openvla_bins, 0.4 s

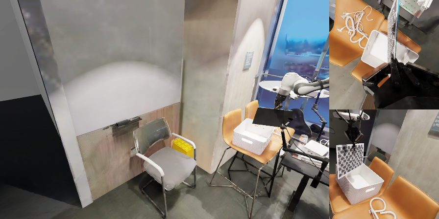R 1008 3 1488, 0 84 55, -26 53 -81, 4. Camera 990, 0 -91 -42

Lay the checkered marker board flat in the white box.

105 121 144 134 76 103 0
